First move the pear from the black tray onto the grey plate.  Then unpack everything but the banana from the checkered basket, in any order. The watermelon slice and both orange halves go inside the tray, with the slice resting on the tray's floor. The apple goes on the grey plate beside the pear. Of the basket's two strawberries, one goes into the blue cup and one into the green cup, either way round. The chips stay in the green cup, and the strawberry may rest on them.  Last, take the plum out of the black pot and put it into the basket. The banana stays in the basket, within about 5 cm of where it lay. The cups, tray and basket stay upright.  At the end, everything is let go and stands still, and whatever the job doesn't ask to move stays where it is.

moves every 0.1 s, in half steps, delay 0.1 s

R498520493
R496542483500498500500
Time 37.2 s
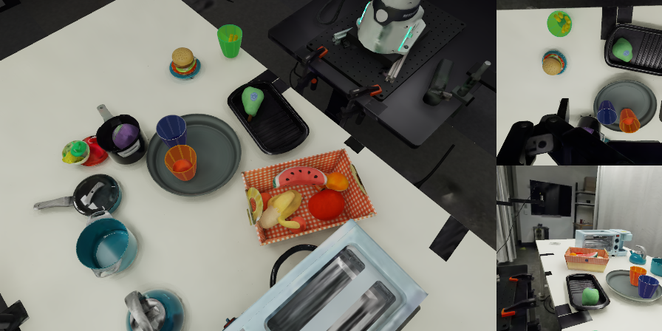C562 R504583431484599497567508426088e625522480

R496586471503488499500
R496620460503478497500
R497650454506462496491
R495664453507450494491
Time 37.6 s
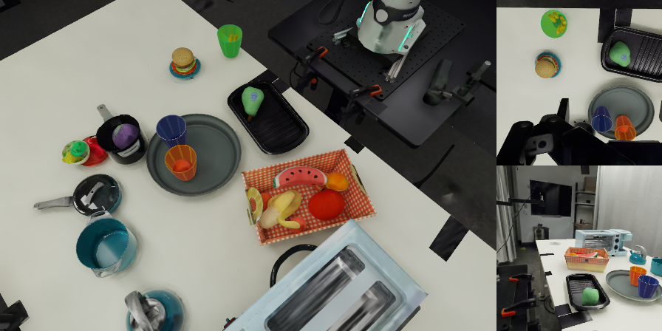C562 R504594427487599498571508430087e622521479

R493670457507442494494
R493672458507440494500
R490670460507438494500
R490670460507436494500
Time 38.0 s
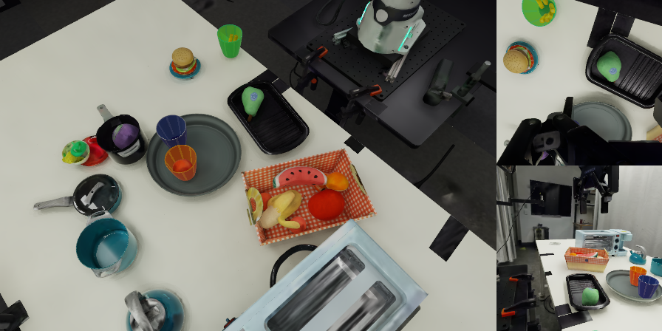C562 R505619420492600498588506452080e611518474

R488670459505436493500
R488672459504438491500
R487672456502440490500
R484674457501442492500
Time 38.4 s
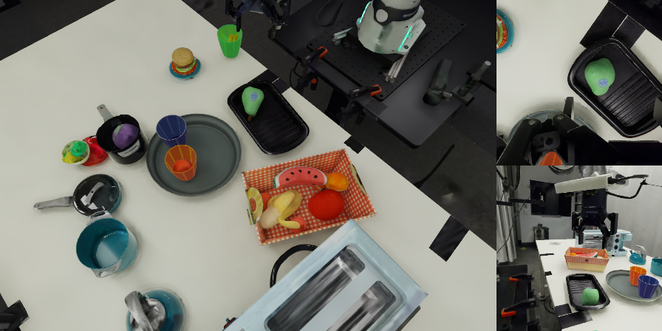C562 R505644414498600499598502482080e595516463

R483662461502452494500
R479650466503462497500
R476618473502476501500
R476592478501486503500
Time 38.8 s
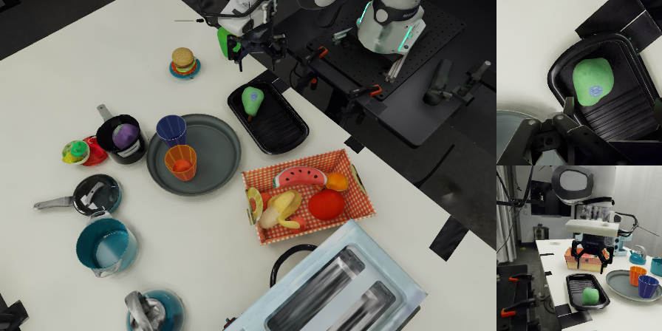C562 R506668409503600499600497505080e580519445

R478554485501492503500
R481524488499494504500
R482504491497496503500
R484494492496498505500
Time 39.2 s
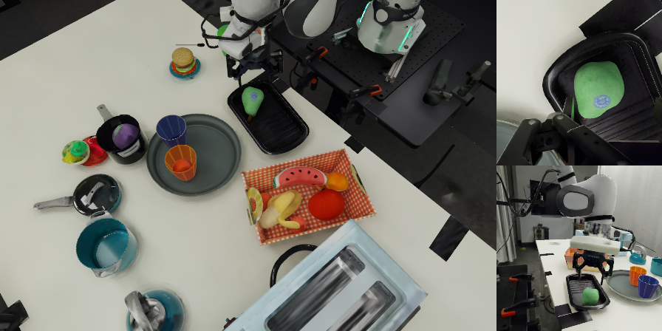C562 R506677408504600502599496509080e573524435

R486494492496498505500
R488494493
R491496494
R494498498
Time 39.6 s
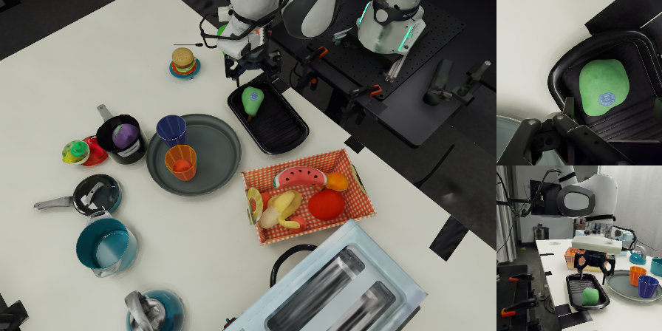C562 R504677407503600501599497510080e573524434

hold
hold
hold
hold
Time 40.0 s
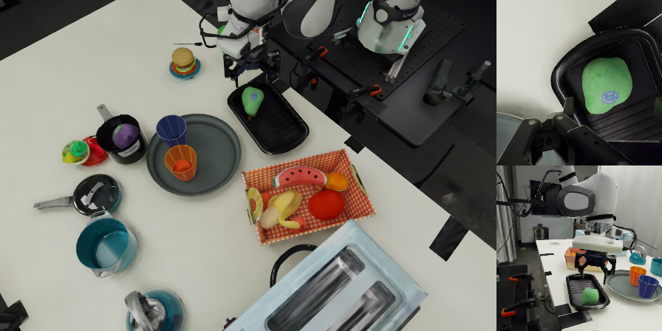C562 R504677406502600500599498510080e572524434

hold
R500520500
R498542499
R500568500501500498500
R499590502
R497592503
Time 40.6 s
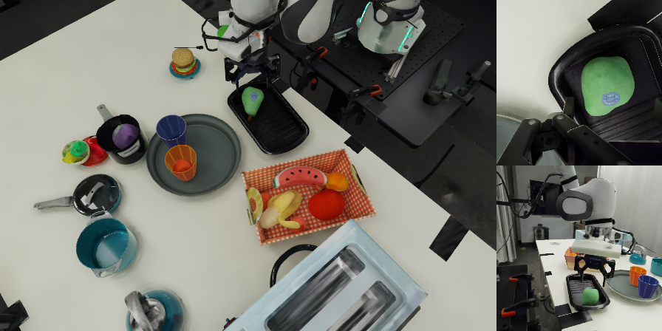C562 R504681406502600498599498510080e570526432

R493586502
R493568502
R494552500
R494530498
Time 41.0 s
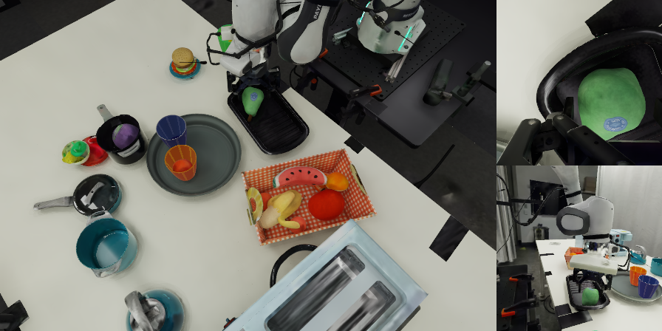C562 R505692407503600500599497510080e563532426

R494516498
R495508496
R495504496
R497504497
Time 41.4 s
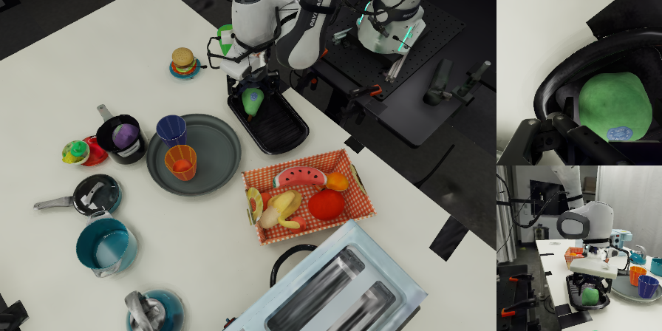C562 R505695407503600500599497510080e561534425

R497504497
R496504499
R498504499
R498504499
hold
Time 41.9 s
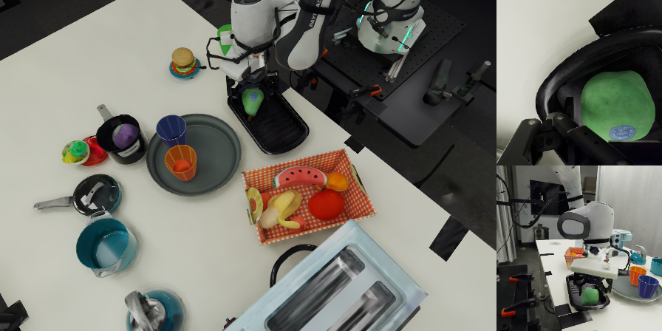C562 R504695406503600500599497510080e560534425

hold
hold
hold
R502498501500500500460
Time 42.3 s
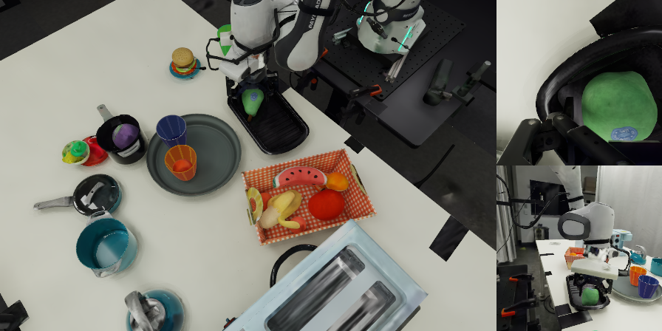C562 R504695406503600500599497510080e560534424

R502500501500500500460
R502500501500500500460
R502500501500500500460
R502500501500498500460
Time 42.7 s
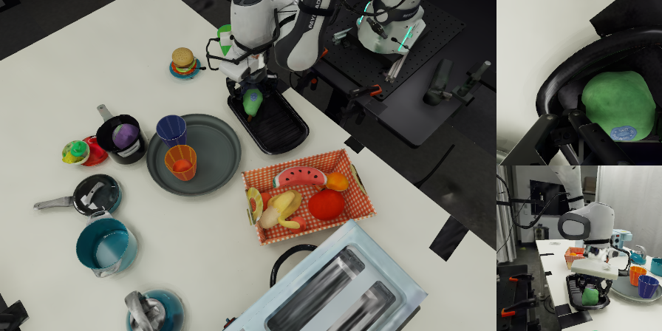C562 R504695406503600500599497510056e560534424

R502500501500498500460
R502500501500500500460
R505474504500500500460
R509450506
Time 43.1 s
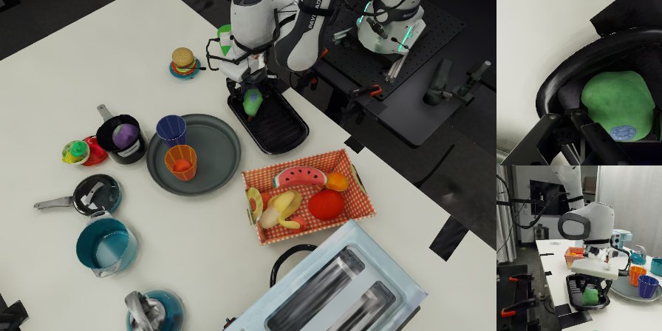C562 R504695406503600500599497511054e560534424

R498416495498506499490
R491388484499510497490
R466372450497532497490
R439368420494552498490
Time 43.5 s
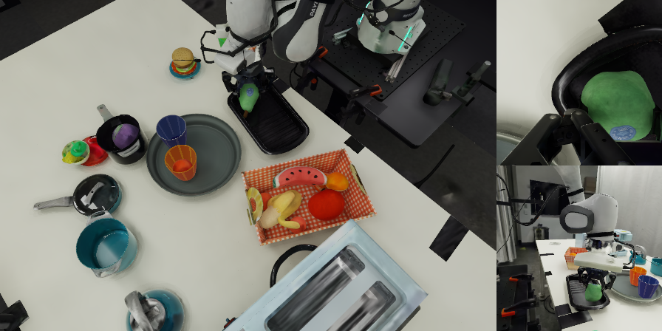C562 R501687405502600499600498508054e564531427

R409392392495566496490
R389420377495572496490
R389476384498570495490
R391524393498568493490
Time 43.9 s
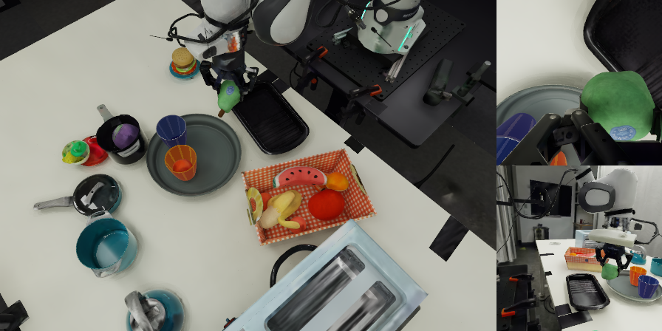C562 R490671392501600492598498482054e568527430

R419582421501556492490
R441620443503544493490
R464626465505528493490
R476618480504516495490
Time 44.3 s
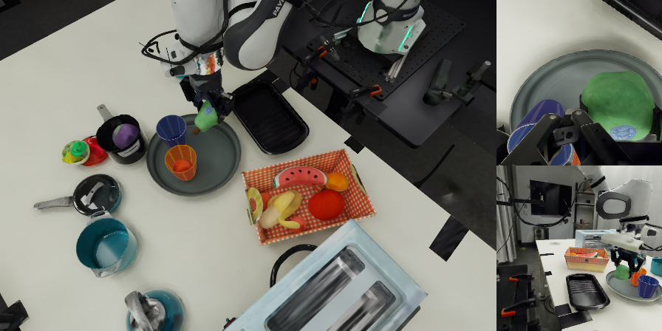C562 R477678378501599489588494454054e560538419

R481586488503510499490
R486560492502508501490
R488530493
R490510492
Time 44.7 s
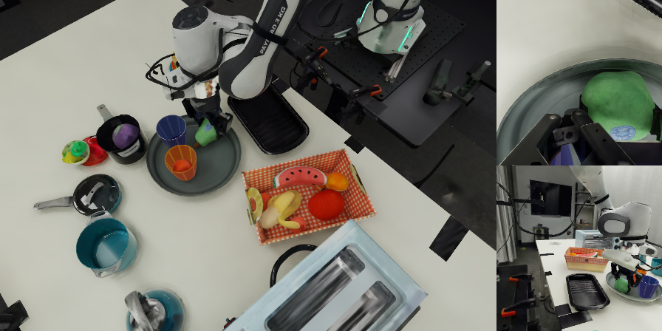C562 R476693377502600491586494450054e553547414

R491498490
R493496491
R496498494
hold
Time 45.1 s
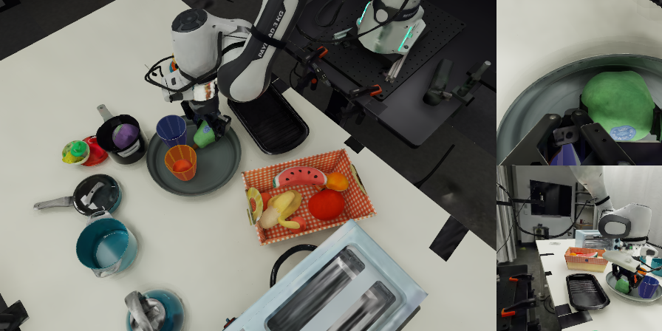C562 R474693376501600491586494449054e553548413

hold
hold
hold
hold
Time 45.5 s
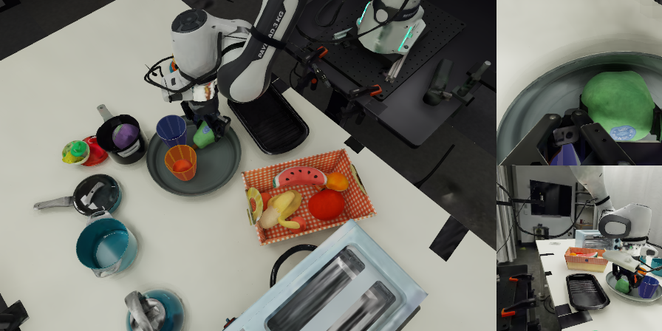C562 R474693376501600491585494448054e553548413

R502498501500498500524
R502498501500498500524
R502498501500498500524
R499498502500498500517
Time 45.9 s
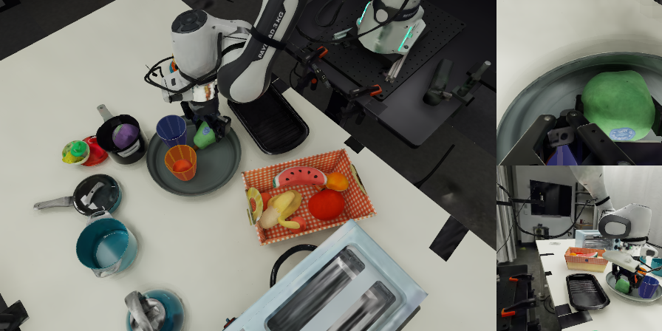C562 R475693376501600491585494448066e553548413

R499498502500498500508
hold
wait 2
R504474506
R506448511
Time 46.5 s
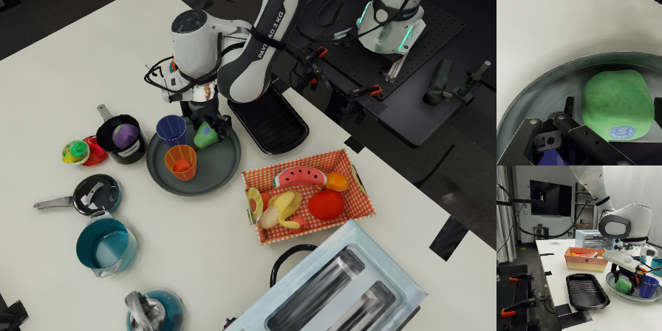C562 R474693376501600491585494448078e553548413

R514406508503504499500
R528370506505508498500
R563354488513524499477
R597354467520536499477
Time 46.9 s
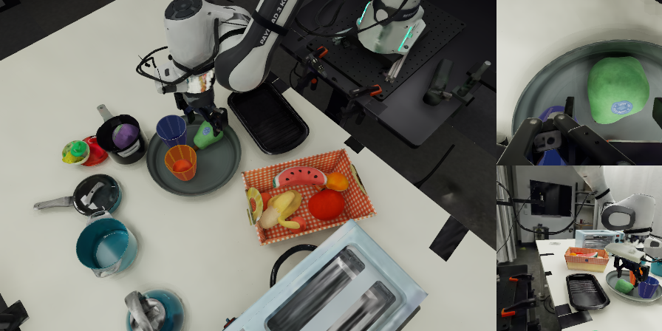C562 R472683376500600492585496447077e557543415

R632380438525546501481
R651408422529554503490
R656440415531558508500
R651460415532560511500
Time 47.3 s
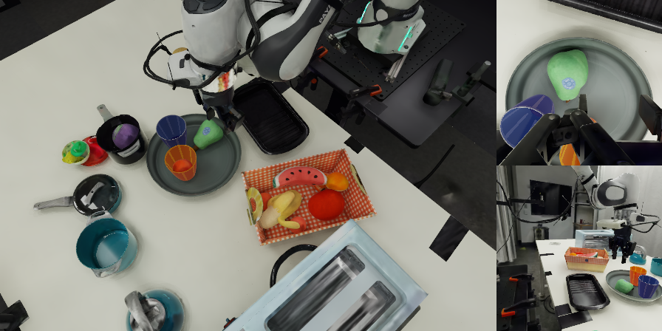C562 R487665364498600505572505431055e571534415

R644476417533560515500
R634482415534560518500
R625490411532560521500
R616498406534558524500
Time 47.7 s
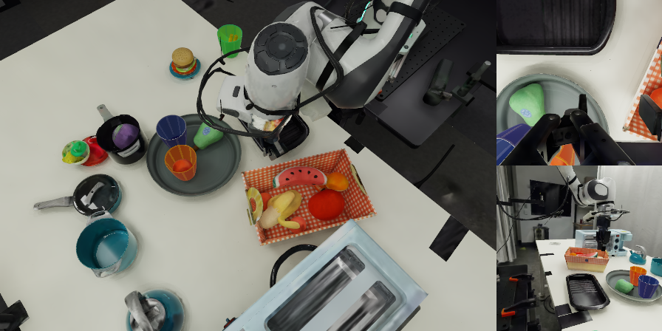C562 R511660349496598521549520415055e583533410

R603512412529548524500
R591520415524536520500
R568524436518524515500
R552524454513516510500
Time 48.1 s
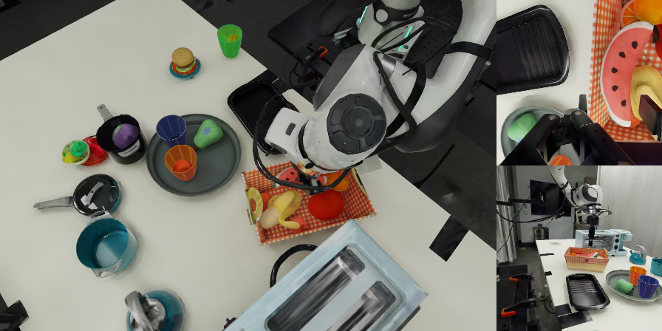C562 R529661336493594533528534410055e590539401

R529516475509510506500
R515506489506508502500
R508500497504506501500
R508496501502506501500
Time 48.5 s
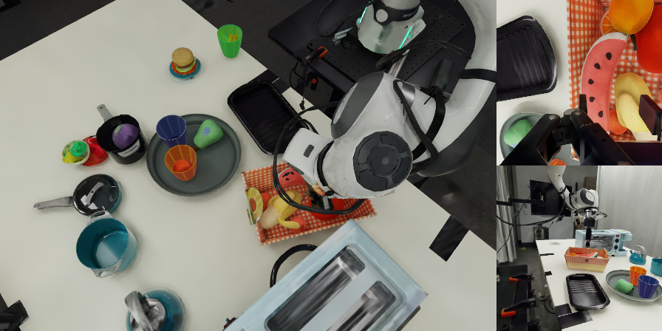C562 R533665331491593536524538410055e593543397

R508496501503506499500
R508496501503506499500
R508496501
R507498498
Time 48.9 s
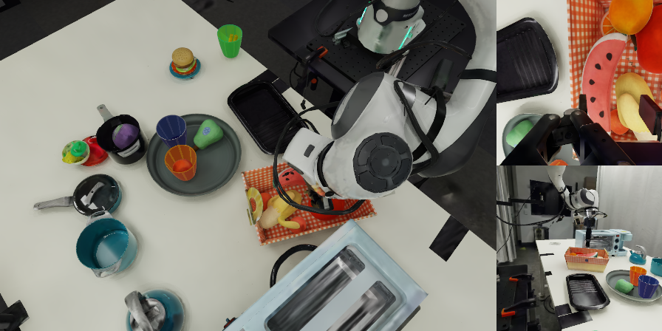C562 R533664331491592537522538410055e593543397

R507502498
R504502500
R503502499
hold
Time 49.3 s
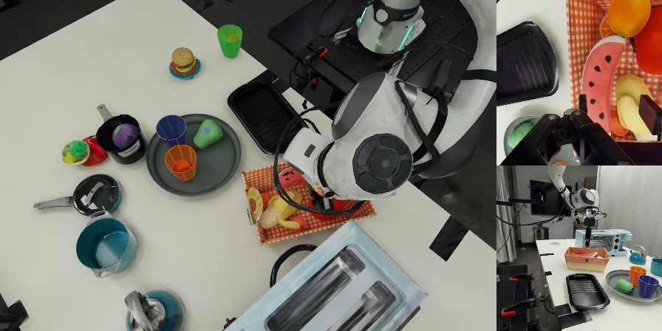C562 R534664331492592538521539410055e593543396

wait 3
R497520507
R495540513
R493566523501502498500
R490584531
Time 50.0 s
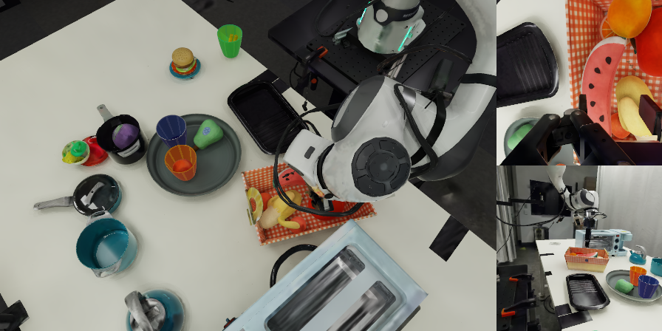C562 R534665332492592538521539410055e593544396

R488586532
R490580531
R495560524494498498500
R501544520493498497500
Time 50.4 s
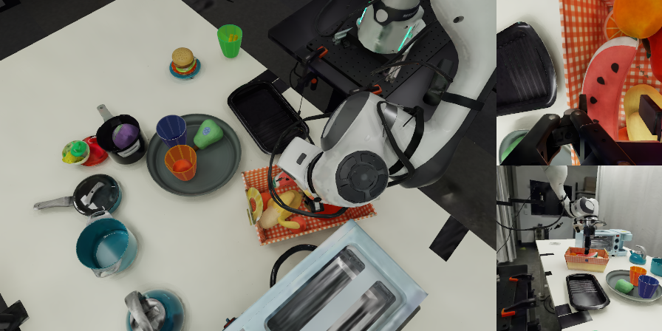C562 R532677337492591541519542411055e593549392

R505526510493496495500
R504516506493496495500
R506510502493496495500
R504508501493496495500
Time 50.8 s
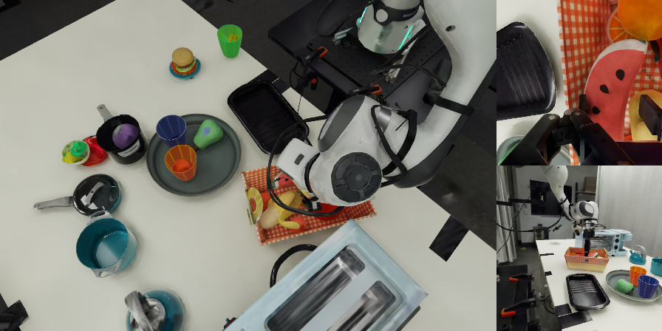C562 R532681338492591541519542411055e593550391

R504508501493496495500
R504508501493496495500
R503506503493496495500
R505500504495498496500
R506494502
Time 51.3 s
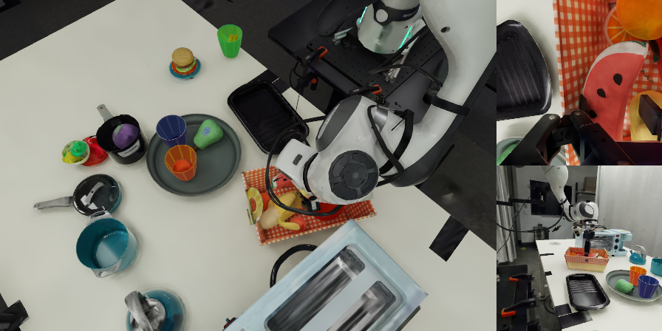C562 R532683338492592539520540410055e592550392

R506492500
R504492500
R502496501
hold
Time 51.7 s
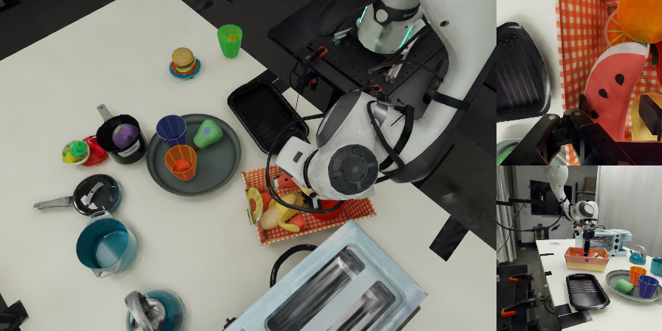C562 R533682338494592538521538410055e591548393

R497502501
R497504501
R497502501
hold
R497502501501500503460
R497502501501500503460
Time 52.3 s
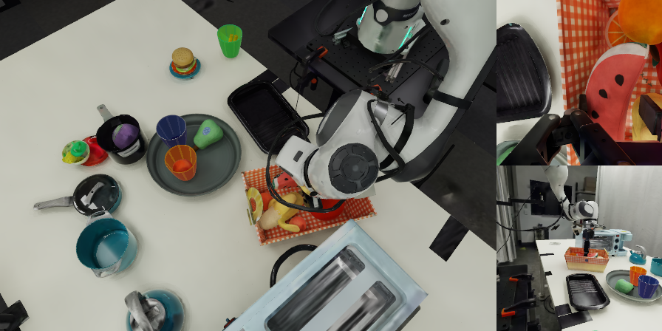C562 R533681338494592538521538410054e591548393

R497502501501500503460
R497502501501500503460
R496502499501500503460
R496502499501500503460
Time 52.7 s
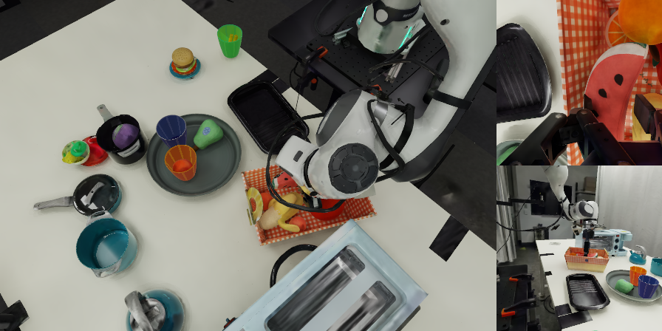C562 R533681339494592538521538410047e591548393

R496502499
R496502499
R496502499
hold
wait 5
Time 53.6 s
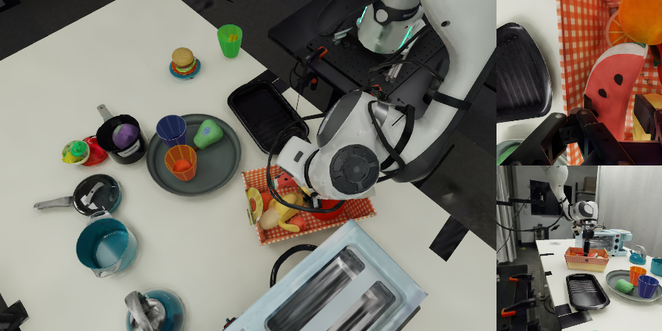C562 R533682339493592538521539410046e591548393

hold
hold
R503478493
R507458488
R510424480498502499490
